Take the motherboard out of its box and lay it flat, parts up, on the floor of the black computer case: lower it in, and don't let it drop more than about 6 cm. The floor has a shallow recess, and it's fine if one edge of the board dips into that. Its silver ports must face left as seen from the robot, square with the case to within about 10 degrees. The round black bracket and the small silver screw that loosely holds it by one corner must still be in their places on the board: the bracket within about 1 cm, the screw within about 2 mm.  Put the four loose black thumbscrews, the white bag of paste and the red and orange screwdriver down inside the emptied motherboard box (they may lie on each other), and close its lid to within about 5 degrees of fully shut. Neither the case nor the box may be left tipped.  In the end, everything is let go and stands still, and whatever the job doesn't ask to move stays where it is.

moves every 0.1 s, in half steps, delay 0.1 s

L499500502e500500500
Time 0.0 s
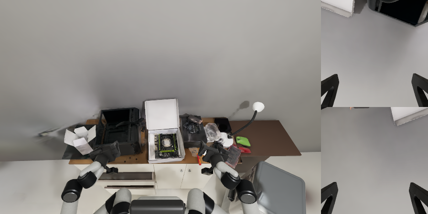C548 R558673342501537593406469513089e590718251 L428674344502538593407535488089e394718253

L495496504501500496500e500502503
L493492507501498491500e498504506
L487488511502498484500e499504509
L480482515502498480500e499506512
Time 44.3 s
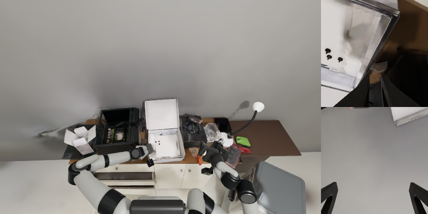C548 R558673342501537593406469513089e590718251 L466758374499589545408517464013e405667306

L456548503508492496500
L462572512
L467584516
L484566516
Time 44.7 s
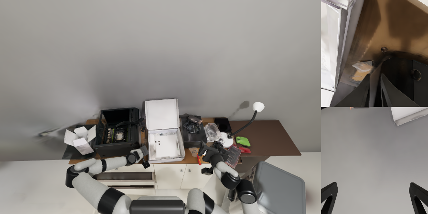C548 R558673342501537593406469513089e590718251 L455769377497586551411521460013e403671305

L500548510
L505522506
L503508502
L502498504
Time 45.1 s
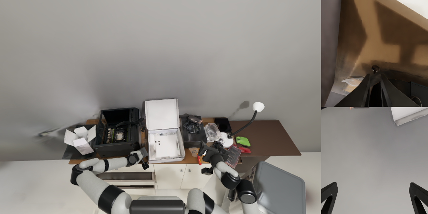C548 R558673342501537593406469513089e590718251 L455776377498587549411520460013e403676308

L502498504
L502498504
L502498504
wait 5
L499504504
L498510506
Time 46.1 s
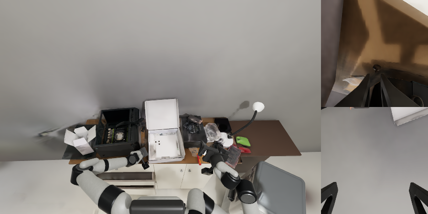C548 R558673342501537593406469513089e590718251 L455775378498587550411521460013e404676308

L499512504
L499512504
L500512507
L500510503
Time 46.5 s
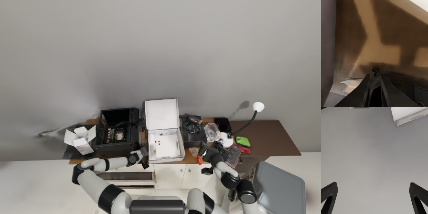C548 R558673342501537593406469513089e590718251 L454777380498586551411521460013e404678309

L503508500
L502506501
L500506500
L500504500
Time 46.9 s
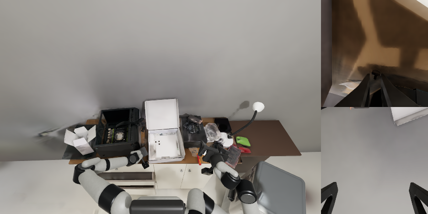C548 R558673342501537593406469513089e590718251 L455779380498586550411521460013e404678310

hold
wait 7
L500500500500500500495
L500500500500500500495
L500500500500500500495
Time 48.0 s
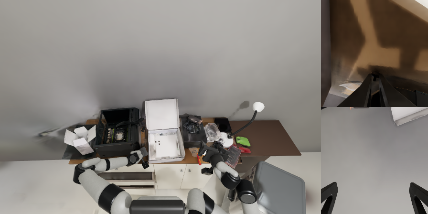C548 R558673342501537593406469513089e590718251 L454779380498587550411521460006e404679310

L500500500500500500495
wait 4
L500500500500500500507
hold
hold
hold
L502496494
L504490488
L505476479
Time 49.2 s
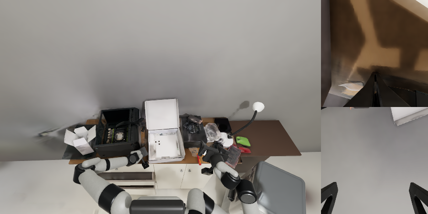C548 R558673342501537593406469513089e590718251 L455779380498587550411521460002e404678309

L502462480
L504432481
L511410478
L527410487500500503500
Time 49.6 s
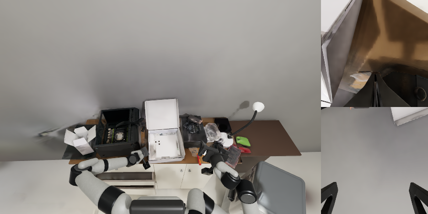C548 R558673342501537593406469513089e590718251 L460766376500586551411523461002e403672306

L528422498499502504500
L540450514494508508500
L548468529492516511500
L565490547486526517500
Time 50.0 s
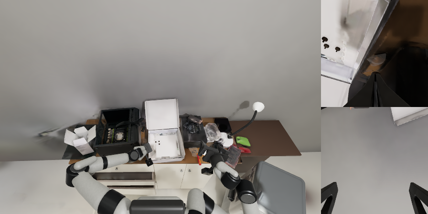C548 R558673342501537593406469513089e590718251 L467755379499587549408518466002e407667308

L575500556480532520500
L572508557486528517500
L562520540488524513500
L538552522487516511500
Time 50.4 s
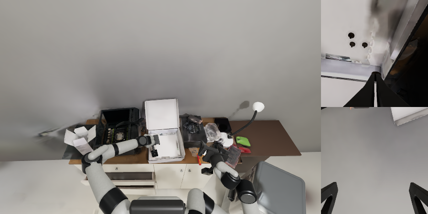C548 R558673342501537593406469513089e590718251 L481755391498591541401505484002e417670319

L520570520491508509500
L508578513495504504500
L507580507
L506560499
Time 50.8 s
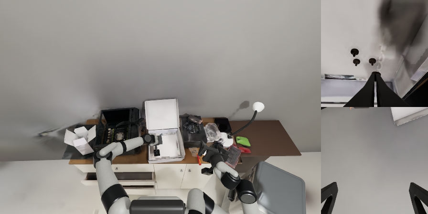C548 R558673342501537593406469513089e590718251 L482767396495592538401501487002e424677325

L505540493
L505516493
L501506498
L498506496
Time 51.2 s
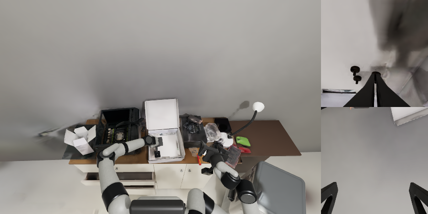C548 R558673342501537593406469513089e590718251 L483772396496593538401501488002e425682327

L498506496
L501506496
L501504496
L501504496
hold
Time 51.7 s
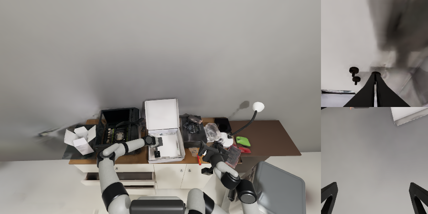C548 R558673342501537593406469513089e590718251 L483773396496593537401501488002e425682327

hold
hold
hold
R500512503494498498500 L500500500500500500522
R503526507490496497500 L500500500500500500522
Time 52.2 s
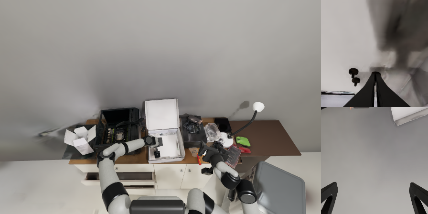C548 R558673342501537593406469513089e591717251 L483773396496593537401501488010e425682327

R505560513474492496492 L498486499500500500514
R509584519460490494492 L498472499
R509610526447486489487e524466525 L496436495
R509624529439482486491e528456537 L487404498
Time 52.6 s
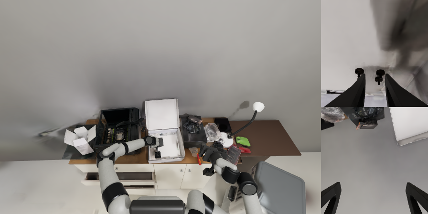C548 R559689346496560580404476513076e593713254 L485769393498593536401502489024e424678325

R507626527436480486486 L473388490505498503500
R507624527438482487491 L467386481509500504500
R507628527436480486486 L446404462512500504500
R509626526436480486491 L431418448515498503500
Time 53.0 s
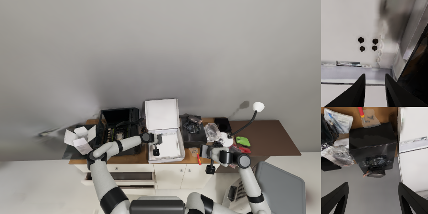C548 R561715352494589545401489508057e598703265 L481748388498591541400502491024e417666316

R509626526441482487485 L414434431518498503500
R506628526443482486490 L412436427522500504500
R505630528457484489492 L410432426525500503500
R499630529470488493500e483456586 L409432428526500501500
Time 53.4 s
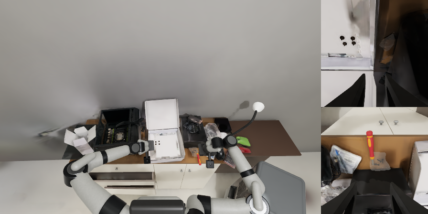C548 R564737357498599511400498500041e598694281 L467740374497586550400500493024e406656299

R495626524482492497500e482478563 L417438433523498502500
R499606526492496497500 L426442442520498502500
R491568523 L449456461514500500500
R497556505 L467470474510500500500
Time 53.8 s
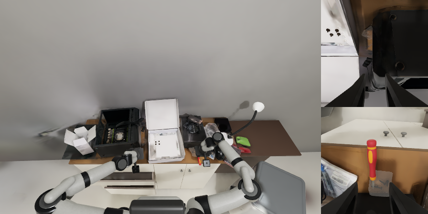C548 R564760362501600501400501496039e595691293 L453730360496578562400500493024e399650273

R496526502 L485484490
R497504505e499488504 L495492494e506492485
R497496505e500486503 L497494500e506492495
R498496503 L499490504
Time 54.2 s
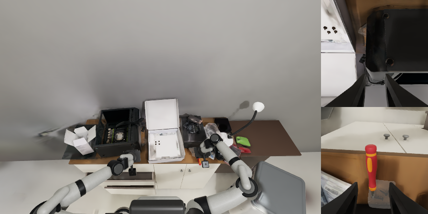C548 R564766362500600499400500496039e594693295 L450728357496577564400500493024e399650265

R498498503 L500492503
L500492503
L498496503
L499496502
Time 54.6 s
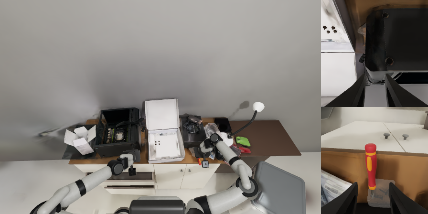C548 R564766363500600499400500496039e594692295 L450727357496576564400500494024e400650264

hold
hold
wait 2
R503518502
R504538505
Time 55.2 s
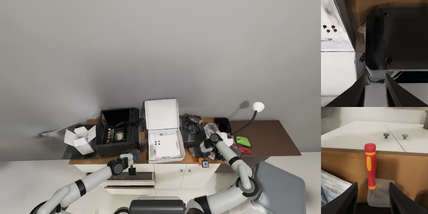C548 R564766363500600500400500495039e594692296 L450727358496576564400500494024e400650264

R503554500
R501556498
R502546497
R498534496
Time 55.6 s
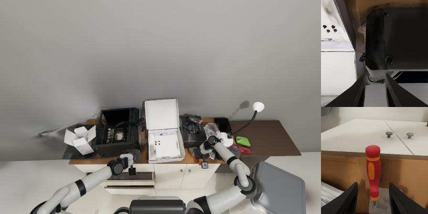C548 R565776364500600501400500496039e593693297 L450727358496576565400500494024e400650264

R498522496
R499516494e496478512
R499510494e496472512
hold
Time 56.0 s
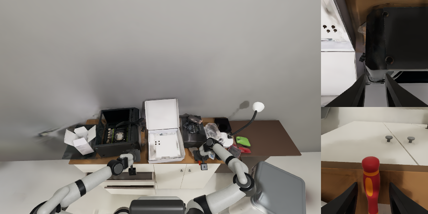C548 R565781362500600498400500496039e593691299 L450727358496576565400500494024e400650264

R500490510503498500472
R502500501500500500472
R501502498500500500485
R500502497498500499493
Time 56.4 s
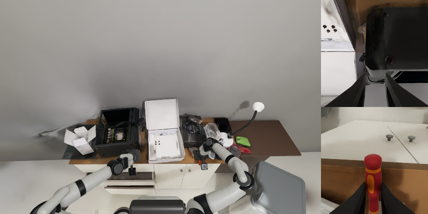C548 R565779364500600500400500496018e593689300 L450727358496576565400500494024e400650264

R501502498500500500493e499492504
R500500500500500500493
hold
hold
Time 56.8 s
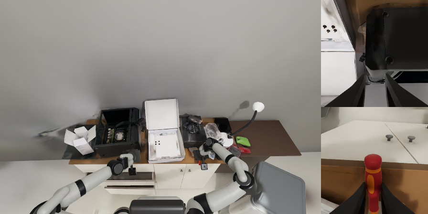C548 R565779364500600500400500496018e592688300 L450727358496576565400500494024e400650264

hold
hold
R502488494
R499474487
R501442488500504500490
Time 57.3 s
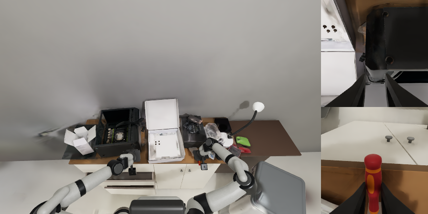C548 R564777362500600499400500496018e593686299 L450727358496576565400500494024e400650264

R504418491501506498490e513450475
R503404502503522500490e511444471
R501398513506536499490
R497396518506546499490
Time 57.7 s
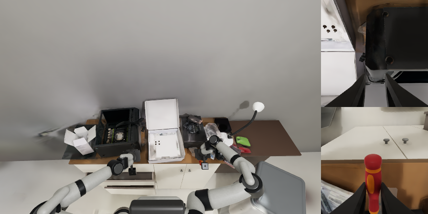C548 R565761360500600498401501511018e596680293 L450727358496576565400500494024e400650264

R492400511504550501490
R471414516506550499490
R453432521506548499490
R427462519503548500490
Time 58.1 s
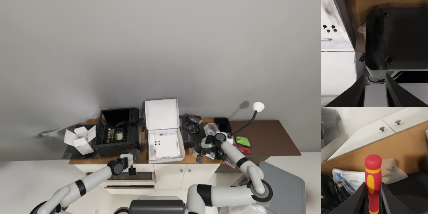C548 R559746363500600500412500547018e596673289 L450727358496576565400500494024e400650264

R412484520500550500490
R389496521498554499490
R380506523498560499490e430436578
R377512520498560496490e417454585
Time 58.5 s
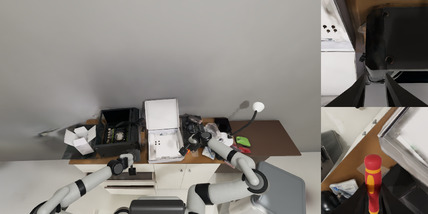C548 R538742369499600501440499580018e587662298 L450727358496576565400500494024e400650264

R376516519497560498490
R388516523497556498490
R395512523498550499490
R418526515498538499490
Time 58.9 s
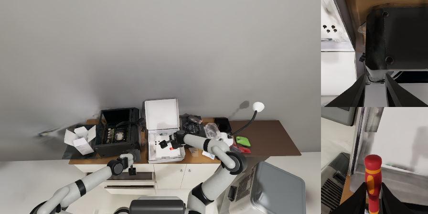C548 R514743373500600499479501598018e570658314 L450727358496576565400500494024e400650264

R436538511501526498490e453546552
R461564506500516500490e476564544
R473584503499508502490
R490604497
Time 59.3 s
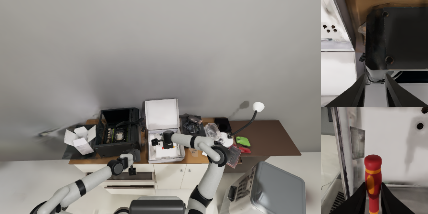C548 R505752375500600500491500600018e562665323 L450727358496576565400500494024e400650264

R495610497
R500586497
R500558497
R495528504
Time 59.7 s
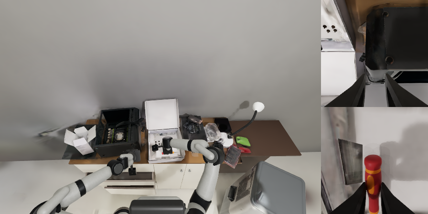C548 R505772374501600498493502600018e560679327 L450727358496576564400500494024e400650264

R494514505
R496506502
R497502498
hold
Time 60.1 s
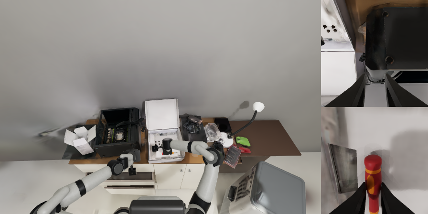C548 R505774375501600500493500600018e561683328 L450727358496576564400500494024e400650264

hold
hold
R498500499499500502516
R498500499499500502516
R498500499499500502512
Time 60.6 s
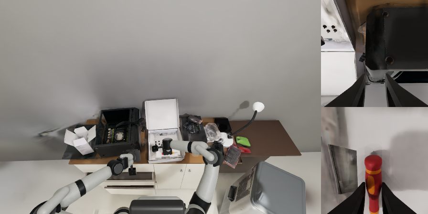C548 R505774374501600499493501600031e561683327 L450727358496576564400500494024e400650264

R499496502
R499496502
R499496502
hold
R499484502
R500468500
R499428504
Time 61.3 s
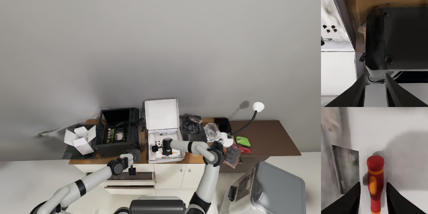C548 R505773375500600499493501600032e562681327 L450727358496576564400500494024e400650264

R500398503e499420484
R511388505e505414476
R520394507504502501500
R540426499501506506507
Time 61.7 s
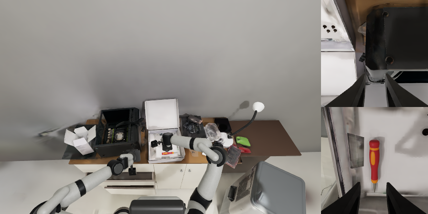C548 R506751375499600500493500600032e565669322 L450727358496576564400500494024e400650264

R553448494501508508507
R585474492502512514514
R611492489503516520510
R628498486501520526516
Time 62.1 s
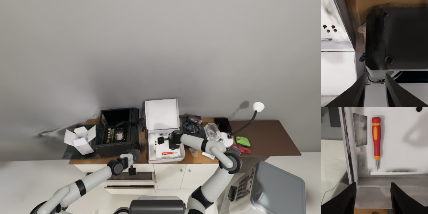C548 R521745373490599501499499600047e579669310 L450727358496576564400500494024e400650264

R631496486501518526512
R631492488503518527518
R628494486505520528512
R627498485505520528517
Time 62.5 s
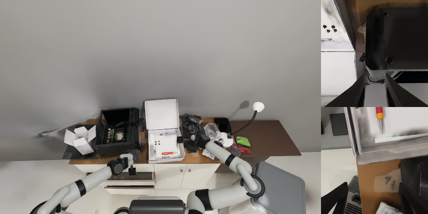C548 R548745370473596504512499599068e596683289 L450727358496576564400500494024e400650264

R628500483503518527512
R613510490503518524515
R597524496500516520510
R570550506498508513507
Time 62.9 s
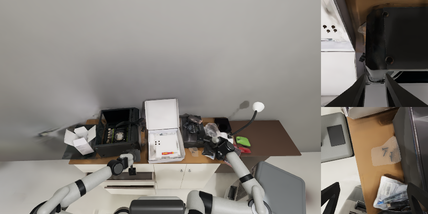C548 R571745368458590511522499597088e600699275 L450727358496576564400500494024e400650264

R556566518499506509500
R539584531
R527590541
R518580537
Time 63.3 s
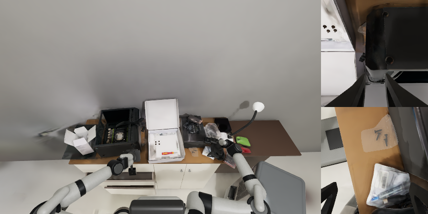C548 R579758373454588511525501597090e600698277 L450727358496576564400500494024e400650264

R513566529e486444574
R505552521e484456560
R503536517
R500512517
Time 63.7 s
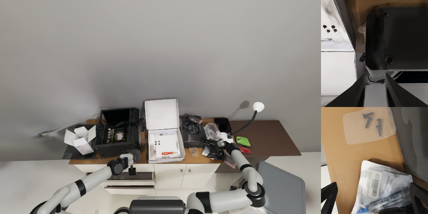C548 R582771378455589510524502597090e598690289 L450727358496576564400500494024e400650264

R500510503
R502506501
R502502504
R502502504
